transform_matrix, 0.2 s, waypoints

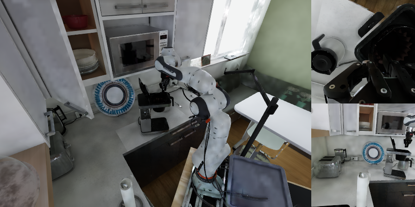R 462 -353 573, 4 1 -100, 14 99 2, 25. Camera 72 612 1208, 35 -72 -60, -90 -44 0
matrix: -0.989 0.144 0.041 0.462 0.144 0.989 0.015 -0.353 -0.038 0.020 -0.999 0.573; gripper: 0.025

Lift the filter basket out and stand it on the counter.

matrix: -0.984 0.178 -0.001 0.463 0.178 0.984 -0.003 -0.352 0.000 -0.003 -1.000 0.577; gripper: 0.024
